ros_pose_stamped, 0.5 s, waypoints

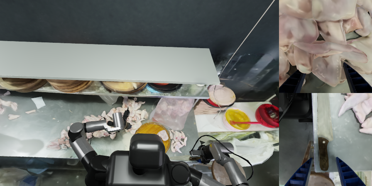R 137 -438 76, 1 18 -98, 100 1 1, 45. L 381 118 36, 30 -11 -95, -26 -96 3, 68. Camera -97 18 1280, 55 -1 -84, 2 -100 2
right_pose: {position: {x: 0.1371, y: -0.4379, z: 0.0762}, orientation: {x: -0.701, y: -0.707, z: -0.066, w: 0.061}}
right_gripper: {position: 0.0451}
left_pose: {position: {x: 0.3811, y: 0.1177, z: 0.0356}, orientation: {x: 0.979, y: -0.129, z: 0.156, w: 0.037}}
left_gripper: {position: 0.0679}

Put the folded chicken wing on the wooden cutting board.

right_pose: {position: {x: 0.1371, y: -0.4379, z: 0.0762}, orientation: {x: -0.701, y: -0.707, z: -0.066, w: 0.062}}
right_gripper: {position: 0.0456}
left_pose: {position: {x: 0.3798, y: 0.1181, z: 0.0333}, orientation: {x: 0.979, y: -0.129, z: 0.154, w: 0.037}}
left_gripper: {position: 0.0197}
